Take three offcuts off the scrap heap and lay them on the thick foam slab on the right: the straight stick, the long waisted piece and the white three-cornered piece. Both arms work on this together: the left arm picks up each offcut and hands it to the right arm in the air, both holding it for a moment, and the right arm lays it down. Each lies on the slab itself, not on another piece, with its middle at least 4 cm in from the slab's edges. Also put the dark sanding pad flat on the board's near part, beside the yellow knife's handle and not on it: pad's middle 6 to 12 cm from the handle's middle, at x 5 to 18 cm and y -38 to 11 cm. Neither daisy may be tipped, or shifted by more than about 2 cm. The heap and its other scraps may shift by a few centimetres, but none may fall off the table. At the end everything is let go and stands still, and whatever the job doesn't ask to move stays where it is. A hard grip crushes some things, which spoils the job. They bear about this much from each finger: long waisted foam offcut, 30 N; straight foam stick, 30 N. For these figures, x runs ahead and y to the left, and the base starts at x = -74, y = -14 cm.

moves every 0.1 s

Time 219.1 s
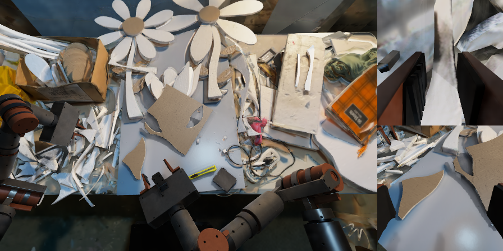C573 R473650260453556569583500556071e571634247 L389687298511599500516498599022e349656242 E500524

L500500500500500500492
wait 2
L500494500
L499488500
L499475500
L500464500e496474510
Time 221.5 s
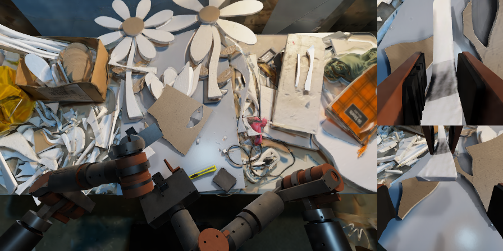C573 R473650260453556569583500556071e571634246 L458657282484596522580500560022e408628246 E500524

L514494494503505503490e512494495
L503498499
hold
hold
hold
R495504506499500501500e502502500
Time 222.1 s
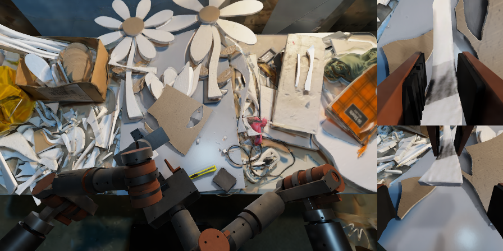C573 R473650260453556568583501556071e572634246 L462656280482595525583500556022e411626245 E500524

R485514519497498504500e509509499
R480522529496497506500e516514499
R488521526496498504500e514512499
R497511512e507506499
R500502502
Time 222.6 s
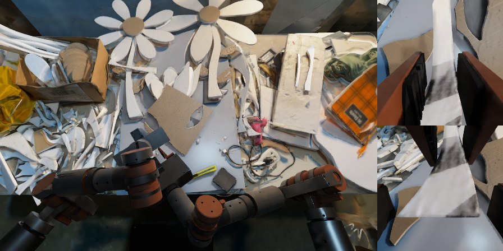C573 R467658270447555564580509559071e576638246 L462656281482595525583500556022e411626245 E500524

hold
hold
hold
R500500500500500500476
R500500500501500500476
R500499500501500500492
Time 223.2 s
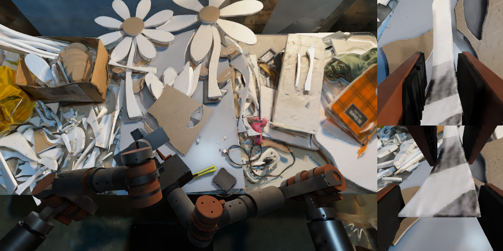C573 R467658270447555564580509559054e576639246 L462656280483595525583500556022e411626245 E500524

R500500500500500500495
R500500500500500500495
R500499500500500500495
R500499500500500500505
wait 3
L500500500500500500514
L500500500500500500513
L500488499500500500512
